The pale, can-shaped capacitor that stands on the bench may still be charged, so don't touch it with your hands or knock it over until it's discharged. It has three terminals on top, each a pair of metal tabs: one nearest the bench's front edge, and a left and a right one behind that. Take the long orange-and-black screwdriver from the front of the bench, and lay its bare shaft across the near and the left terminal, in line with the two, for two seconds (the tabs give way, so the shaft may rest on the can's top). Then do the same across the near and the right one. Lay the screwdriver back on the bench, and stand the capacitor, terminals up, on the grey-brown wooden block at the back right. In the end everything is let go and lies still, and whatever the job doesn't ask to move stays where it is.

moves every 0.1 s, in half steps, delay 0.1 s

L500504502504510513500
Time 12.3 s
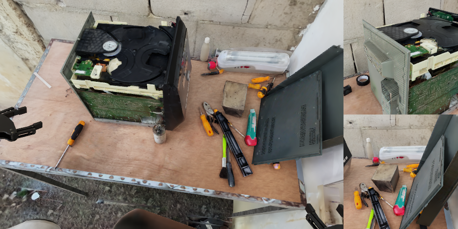C563 R585630260500558582600501499063e580615152 L407626312551555566579500439063e372624231

L498510502507520527500
L497516505510530543500
L497520507513538553500
L497526509512546557500
L498530511512550559500
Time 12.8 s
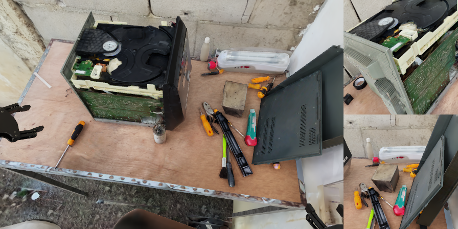C563 R585630260500558582600501499063e580615152 L407630313547566559555530422063e371619237

L498534513510554557500
L498536513510556555500e504460526
L498538514507558552500e506458521
L498540514505558550500
L499542518504562548500
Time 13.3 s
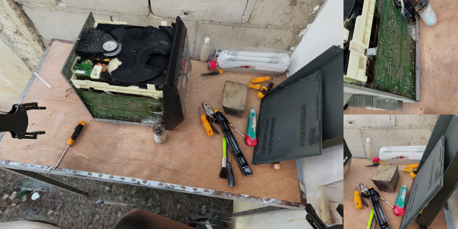C563 R585630260500558582600501499063e580615152 L406640316536582544489550414063e372610246

L499542518504564546500
L499542520501564542500
L499542520499566541500e517464540
L500544522496568537500e522466545
L502546522496570535500
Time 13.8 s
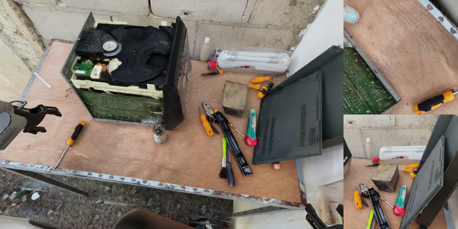C563 R585630260500558582600501499063e580615152 L406652320522594527425534443063e376604257

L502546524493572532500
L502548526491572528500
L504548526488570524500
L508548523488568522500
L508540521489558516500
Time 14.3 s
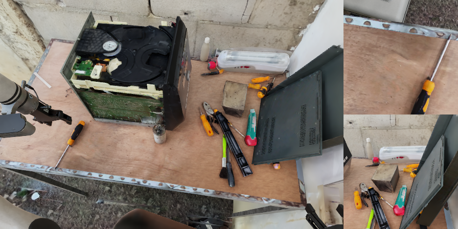C563 R585630260500558582600501499063e580615152 L405665325508599509400507502063e383603273

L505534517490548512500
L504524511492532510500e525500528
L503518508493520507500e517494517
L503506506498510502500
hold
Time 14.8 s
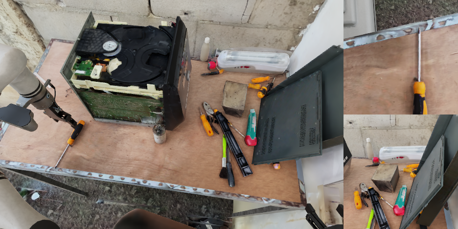C563 R585630260500558582600501499063e580615152 L405671328500600500406500534063e390605282

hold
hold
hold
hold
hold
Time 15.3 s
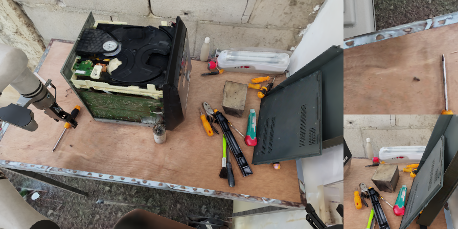C563 R585630260500558582600501499063e580615152 L406672329500600500406500534063e390605282

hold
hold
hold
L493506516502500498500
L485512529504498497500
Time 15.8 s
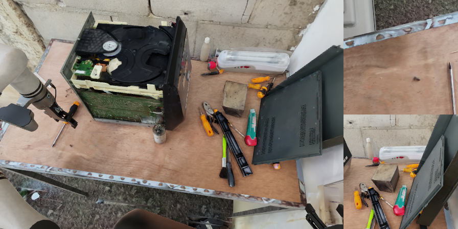C563 R585630260500558582600501499063e580615152 L405672329500600500406500535063e390605282

L475522545506494497493
L471528556507494495493
L480520536506496497495
L484524535506496497492
L479532542505496495493
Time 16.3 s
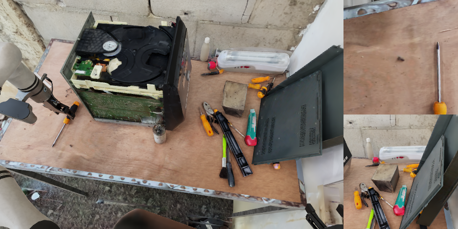C563 R585630260500558582600501499063e580615152 L400676340504600506405502532055e392608285

L480530538505496495500
L490532524
L493534517
L494534513
L497520509
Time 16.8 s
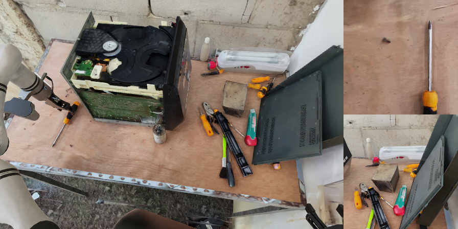C563 R585630260500558582600501499063e580615152 L397684347507599509405504530050e395611288

L500518502
L500518502
L500520500
L498518500
L498518498
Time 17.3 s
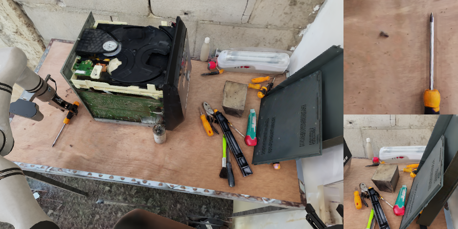C563 R585630260500558582600501499063e580615152 L397688348507599509405504530050e396614289

L498518498
L498518498
L498512498
L498506498498498500460
L498502498498498500460
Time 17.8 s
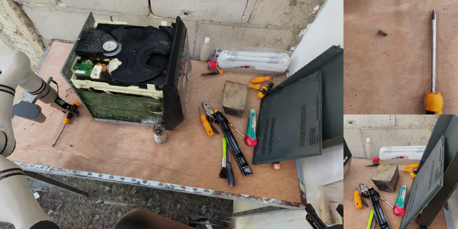C563 R585630260500558582600501499063e580615152 L397691349507599509405504530044e396615289

L500502498500500502462
L499502496500502502477
L498502498500500500477
L498502498498500500477
hold
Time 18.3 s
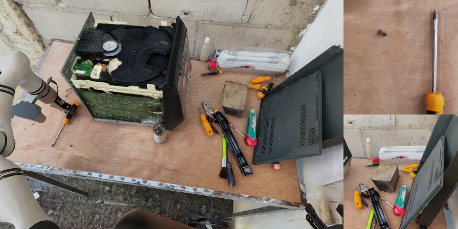C563 R585630260500558582600501499063e580615152 L397691349507599509404504529024e396615289

hold
hold
hold
hold
L499478492
L498456488
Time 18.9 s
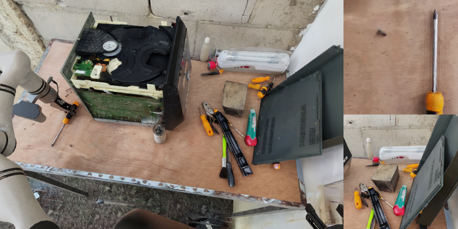C563 R585630260500558582600501499063e580615152 L397691348506599509405503530024e395615288

L497442458502524498490
L504444428501548496490
L516462404500558498490
L542476403499562496490
L568488413499564496490
